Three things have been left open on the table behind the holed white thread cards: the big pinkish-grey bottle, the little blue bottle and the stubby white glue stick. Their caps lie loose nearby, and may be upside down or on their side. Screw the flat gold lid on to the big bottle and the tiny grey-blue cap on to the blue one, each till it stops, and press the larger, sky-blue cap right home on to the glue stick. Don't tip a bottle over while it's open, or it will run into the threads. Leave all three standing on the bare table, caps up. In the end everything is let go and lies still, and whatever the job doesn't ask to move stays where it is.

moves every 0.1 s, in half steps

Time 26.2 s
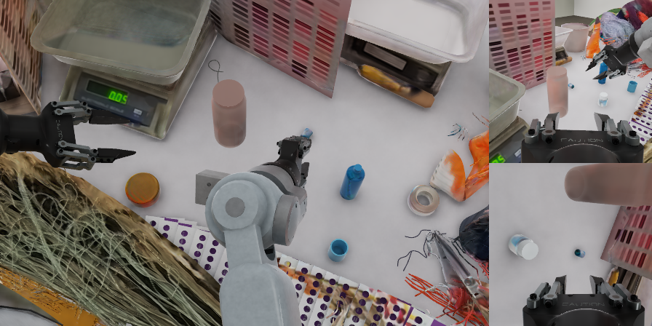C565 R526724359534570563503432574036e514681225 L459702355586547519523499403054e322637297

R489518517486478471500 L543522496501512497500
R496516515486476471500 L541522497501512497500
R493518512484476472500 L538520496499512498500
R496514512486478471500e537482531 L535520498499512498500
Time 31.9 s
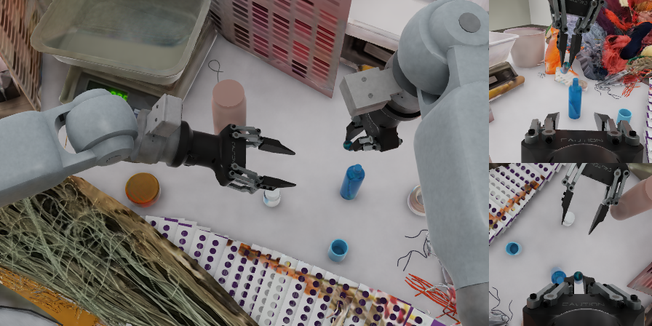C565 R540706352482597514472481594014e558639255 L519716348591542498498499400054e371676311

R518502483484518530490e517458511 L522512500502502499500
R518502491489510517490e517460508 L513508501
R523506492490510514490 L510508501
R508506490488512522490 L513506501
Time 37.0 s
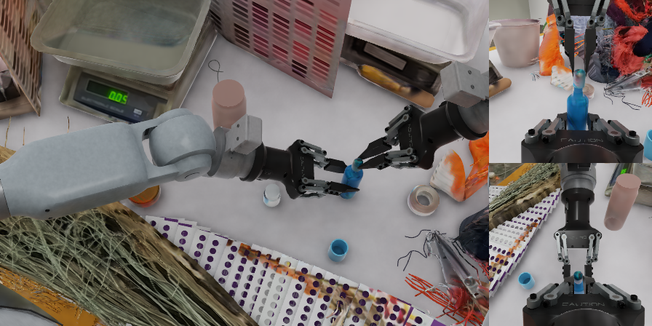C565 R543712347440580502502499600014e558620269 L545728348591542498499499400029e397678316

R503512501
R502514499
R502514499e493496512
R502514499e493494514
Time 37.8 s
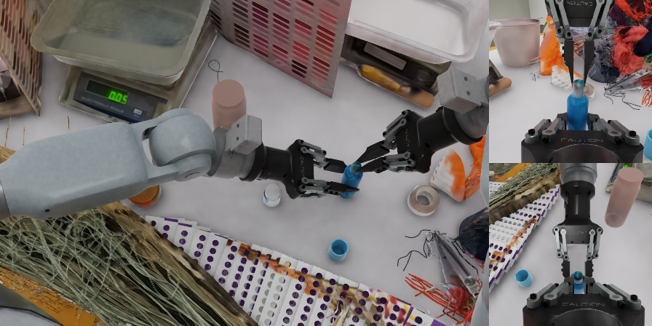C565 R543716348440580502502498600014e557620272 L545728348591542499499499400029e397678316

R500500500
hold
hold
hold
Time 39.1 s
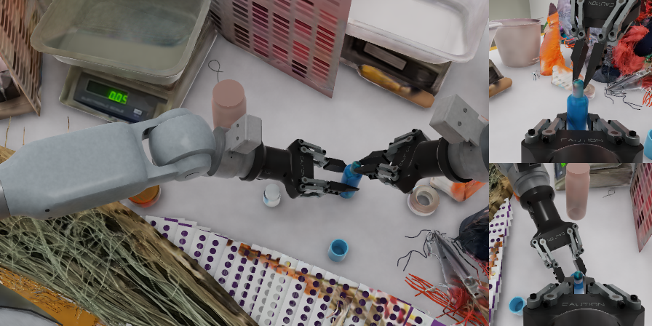C565 R542716348448579532551499586014e569615246 L545728349591542499499499400029e397678316

R501504497500540500490
R501504497500540500490
R501504497500538500490
R501504497500538500490
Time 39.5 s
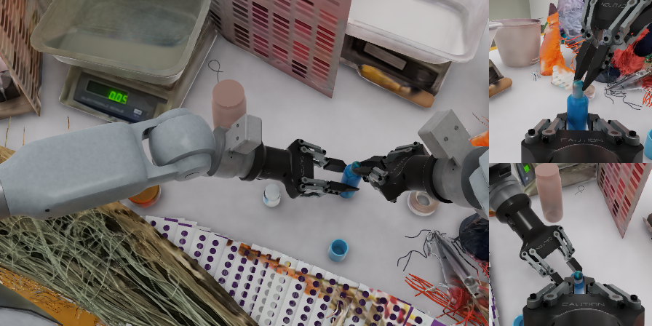C565 R542716348459579545574499567014e571616235 L545728349591542499499499400029e397678316

R501504497500538500490e501520447
R501504497499538498490e498524451
R499502498500540500490
R499502498502538499490
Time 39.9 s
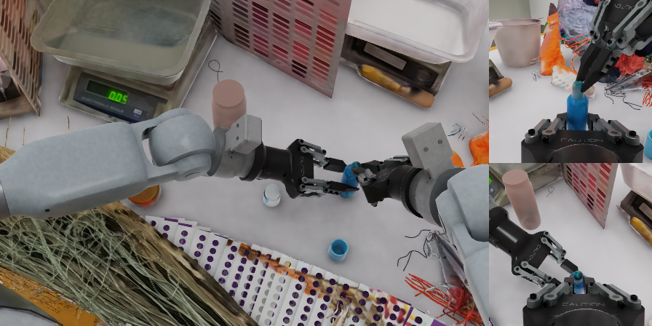C565 R542716349474580555590499543014e571619226 L545728349591542499499499400029e397678316

R501502497502538499490
R499502498500538500490
R499502498500538500490
R500502500500538500490
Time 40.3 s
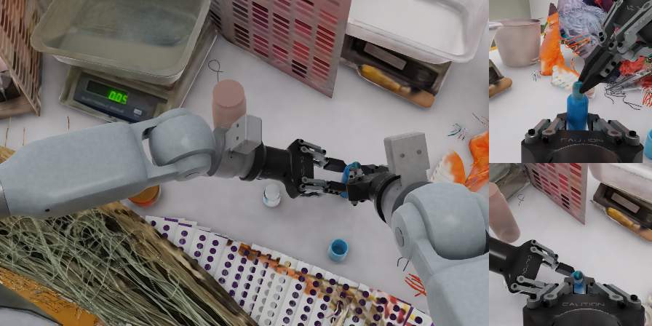C565 R542716349491579560599499516014e570623222 L545728349591542499499499400029e397678316

R500502500500538500490e497512502
R500502500499538498490e498512511
R500502500499538498490
R500502500500538500490
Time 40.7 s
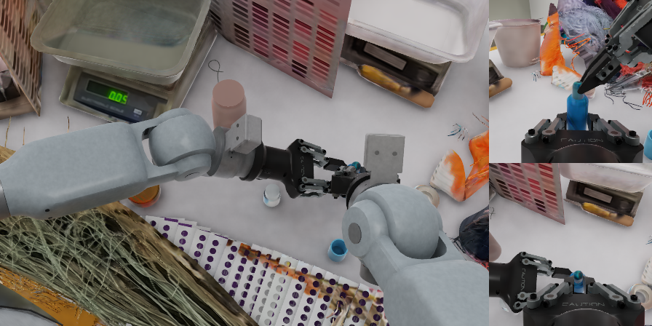C565 R542716349509580560599499487014e569627224 L545728349591542499499499400029e397678316

R500502500500538500490
R500502500500538500490
R501504502501538502490
R501504502501540502490
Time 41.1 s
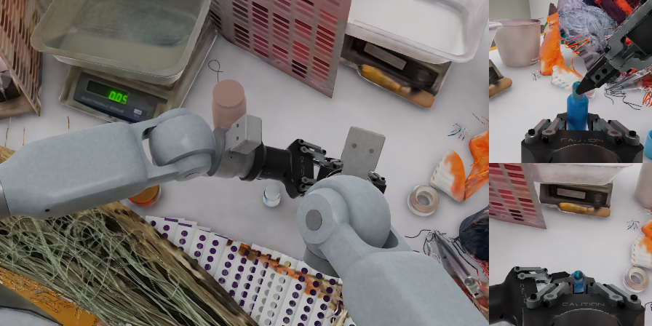C565 R542716349525580555591499459014e566634229 L545728349591542499499499400029e397678316

R501504502500540500490
R501504502500540500490
R501504502500540500490
R502506503501540502490
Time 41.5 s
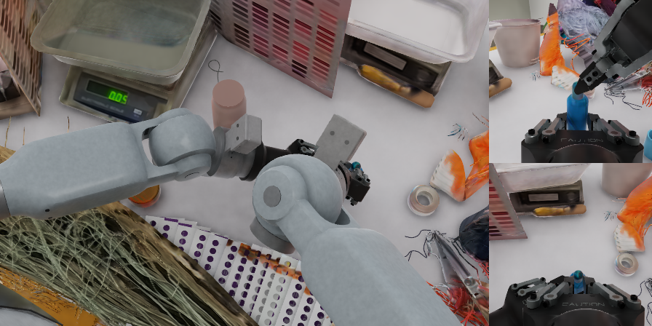C565 R542716349541579545576498435014e561642237 L545728348591542499499499400029e397678316

R504506502501540502490
R500500500500500500490
R500500500500500500490
R502498496500510500490
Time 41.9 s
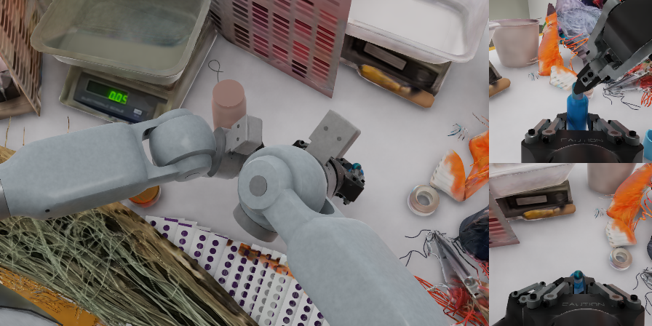C565 R542716349545579541569498428014e559644241 L545728348591542498498499400029e397678316

hold
L501500504
R498500501
R499504503
R501508504501516502490
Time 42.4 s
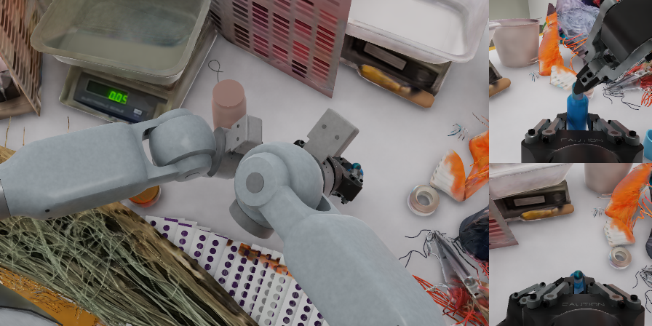C565 R542717349546579540567498426014e558645242 L545728348591542498498499400029e397678316

R502508503501530502490
R500500500500500500490
R500500500500500500490
R501500497500508500490 L501500494
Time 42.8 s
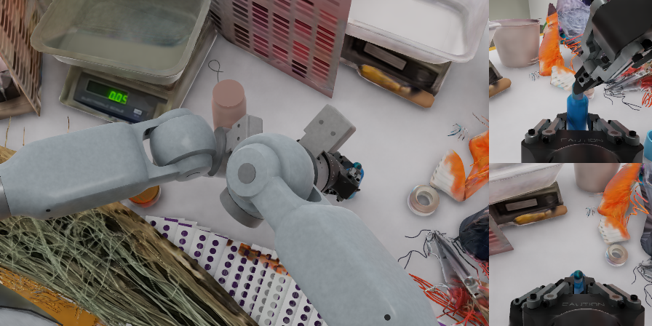C565 R543717349549579536561499421014e556647244 L545728348591542498499499400029e397678316

hold
hold
hold
R498500501500500500520 L500500500500500500519
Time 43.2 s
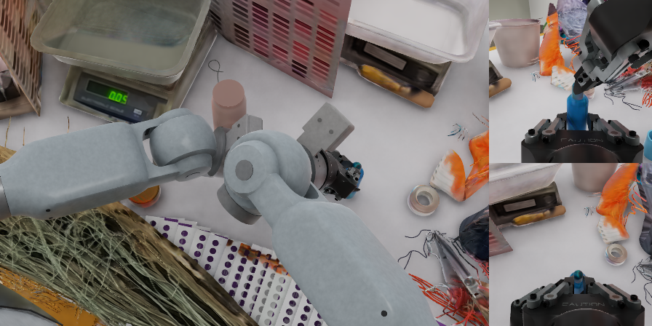C565 R542717350549579536560499420015e556647245 L545728348591542498499499400031e397678316

R498500501500500500520 L500500500500500500519
R500502500500500500517 L500500500500500500515
R503502498500500500505
R503500498
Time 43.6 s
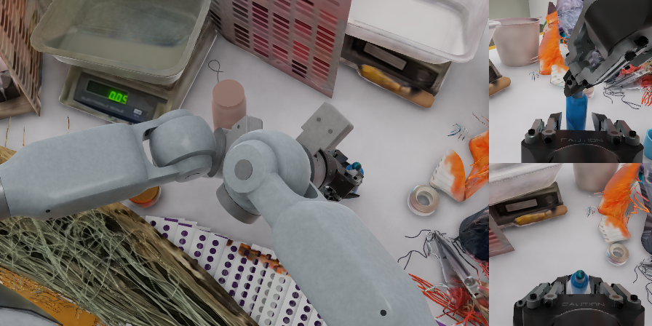C565 R542717350549579536560499420033e556647246 L545729348591542498499499400047e397678316

hold
hold
R493490493 L472486502
R487478487 L446472502
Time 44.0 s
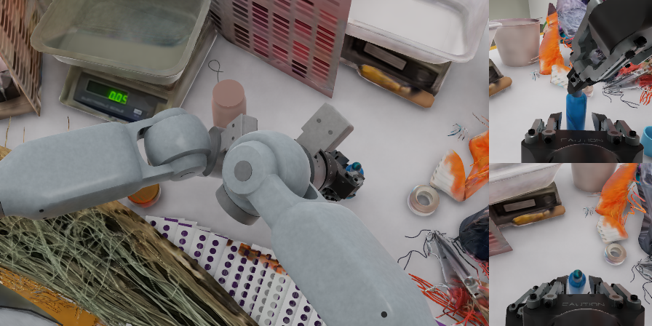C565 R542716349550579536560498420033e556647245 L543728348591542498498499400047e395678316

R487482494 L459478503
R488490486499496503500 L465472497
R488494472497492502500e521474484 L449468495
R490494481497492502500e521472491 L458480502
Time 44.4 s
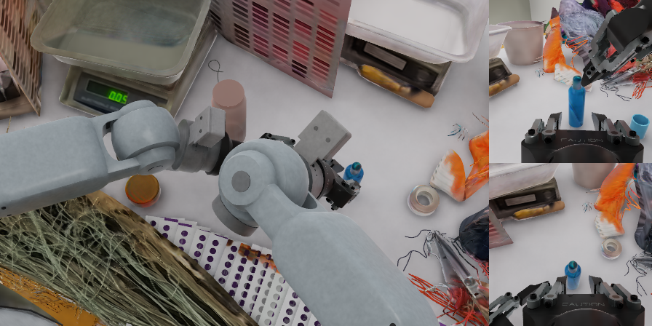C565 R540714344547581536562498422033e559644242 L532723349590543499499500400047e382676316

R490506471495484503500 L464474500
R490518449492476506500 L449468495
R495518456492484506500 L459478503
R491514465492484506515 L466472492501504497500
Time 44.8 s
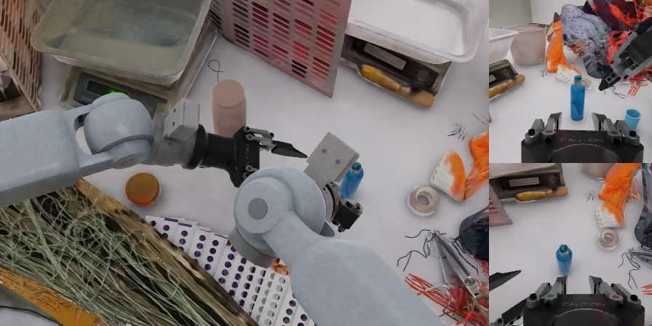C565 R538717337540584537572497430035e563640235 L523719349591542498498500400047e374674316

R490518459490476507515 L453462483501506494500
R497514466492484506511 L462476497
R493510476493486504500 L476468478503510491500
R492510477492480506500e516470480 L471454459503518483500
